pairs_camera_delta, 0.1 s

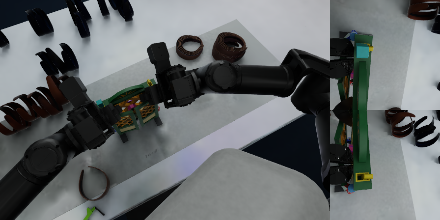R -74 -45 711, -44 4 90, 85 -30 43, 0. L -172 1 693, 0 -18 98, 85 -52 -10, 0. Camera 872, 0 -38 -93

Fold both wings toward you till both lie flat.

R: position x=+2 y=+13 z=-4 rotation rx=-0.2 ry=+0.0 rz=-0.1 | L: position x=+12 y=+9 z=-2 rotation rx=+0.0 ry=+0.4 rz=+0.3
